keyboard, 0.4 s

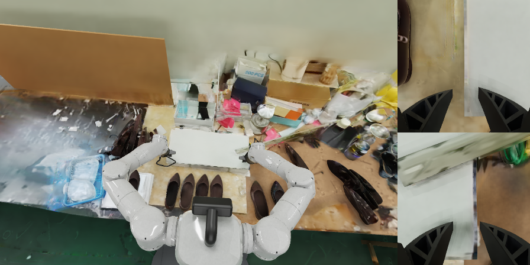R 340 1268 567, 1 98 22, 100 0 -7, 36. L -208 1248 609, 2 97 22, 100 0 -8, 43. Camera 1347, 1 84 53, 100 -1 0

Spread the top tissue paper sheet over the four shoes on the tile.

R> f8 w2 L> f14 w1
